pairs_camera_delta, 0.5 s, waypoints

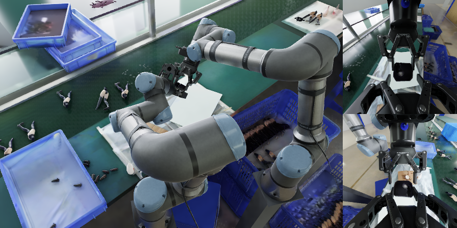R 43 -131 1242, -40 90 15, -83 -43 37, 58. L 28 -109 1231, 40 2 91, 82 43 -37, 80. Camera 1096, 0 -65 -76

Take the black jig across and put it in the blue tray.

R: grip=-40 | L: position x=+4 y=+0 z=+9 rotation rx=+0.0 ry=-0.1 rz=+0.1
